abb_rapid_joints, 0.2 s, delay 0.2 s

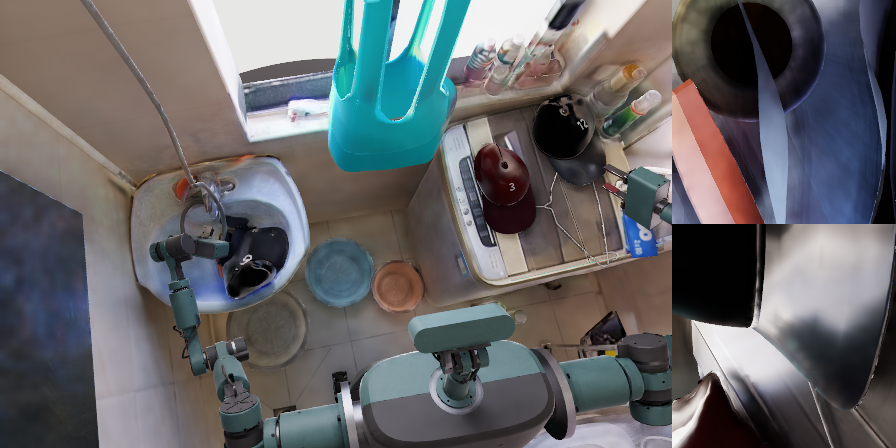R joints 136 -46 97 105 61 -69 -107, 449 -579 955, 77 30 -56, -50 -26 -82, 60. L joints -139 -74 88 -80 -35 90 23, 508 499 709, 21 -34 -92, -38 -89 24, 64. Camera 158 193 2127, 24 -4 -97, -17 -99 0
T_ROB_R: MoveAbsJ [136.4,-46.5,96.6,104.7,60.9,-68.8,-107.4], vmax, fine, tool0;
T_ROB_R: g_MoveTo 59.5;
T_ROB_L: MoveAbsJ [-139.4,-73.8,87.8,-79.8,-35.4,90.4,23.1], vmax, fine, tool0;
T_ROB_L: g_MoveTo 63.8;

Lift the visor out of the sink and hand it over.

T_ROB_R: g_MoveTo 59.8;
T_ROB_L: MoveAbsJ [-139.5,-74.3,88.3,-78.8,-35.1,89.2,23.4], vmax, fine, tool0;
T_ROB_L: g_MoveTo 64.0;
